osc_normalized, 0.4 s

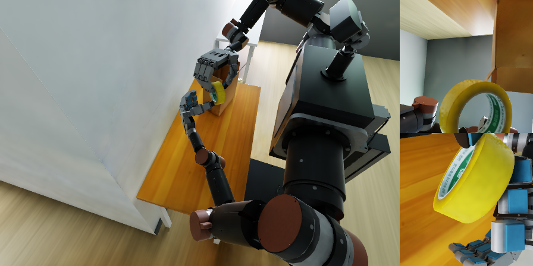R 374 -108 339, -16 22 -96, -82 -58 0, 23, tips -102 -64 137, -100 -113 136, -68 -119 127, -34 -119 110. L 409 -56 271, -69 -72 2, 58 -57 -59, 139, tips -103 37 147, -155 202 129, -124 217 129, -91 229 130. Camera 194 601 942, 22 -57 -79, -93 -36 0

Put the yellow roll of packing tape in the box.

[-0.010, -0.009, 0.019, 0.000, 0.000, 0.000, 0.71, 0.000, 0.000, 0.000, 0.000, 0.000, 0.000, 0.000, 0.000, 0.000, 0.000, 0.000, 0.000, 0.000, 0.000, 0.000, 0.000, 0.000, 0.000, -0.96, 0.000, 0.000, 0.000, 0.000, 0.000, 0.000, 0.000, 0.000, 0.000, 0.000, 0.000, 0.000]
